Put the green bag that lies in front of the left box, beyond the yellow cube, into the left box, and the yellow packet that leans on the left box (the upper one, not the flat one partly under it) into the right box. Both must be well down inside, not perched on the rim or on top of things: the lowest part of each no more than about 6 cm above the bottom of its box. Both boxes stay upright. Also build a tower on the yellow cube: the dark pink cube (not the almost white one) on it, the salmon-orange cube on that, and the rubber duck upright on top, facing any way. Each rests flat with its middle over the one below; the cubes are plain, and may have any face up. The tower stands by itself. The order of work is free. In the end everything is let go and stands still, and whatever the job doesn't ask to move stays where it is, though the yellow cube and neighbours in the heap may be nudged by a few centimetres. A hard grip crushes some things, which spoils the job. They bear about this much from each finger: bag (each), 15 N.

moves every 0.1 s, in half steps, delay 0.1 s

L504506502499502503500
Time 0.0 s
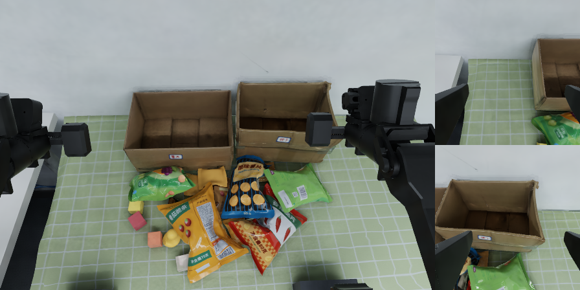C560 R567633343499565576600501500087 L416633338495564577600502505087

L515522505496510509500
L527542509494522520500
L540564511492534529500
L552580508490542537500
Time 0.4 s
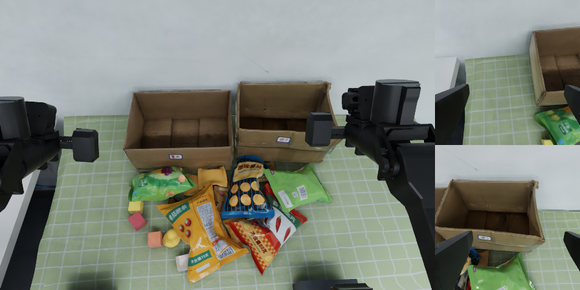C560 R567633343499565576600501500086 L420639340498566575599510494086

L560594502489548542500
L565602495489554547500
L566608485490558549500
L565606476490560549500
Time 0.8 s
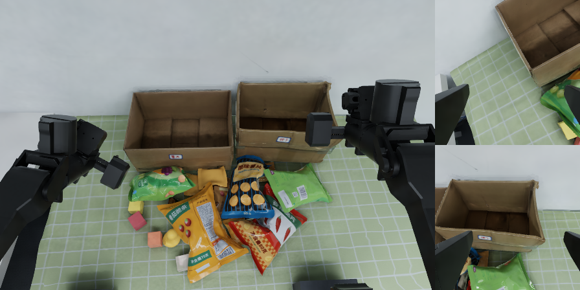C560 R567633343499565576600501500086 L433658339503572570584536459086

L561604466492560548500
L554594462494558544500
L543582459497550540500
L532564464498542534500
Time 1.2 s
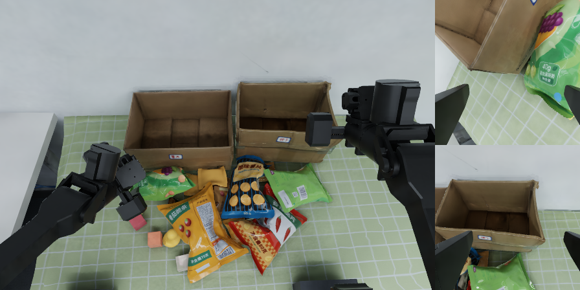C560 R567633343499565576600501500086 L446679331508577564546554429086

L522548472497532525500
L513530483498520515500
L506510494500508504500
hold
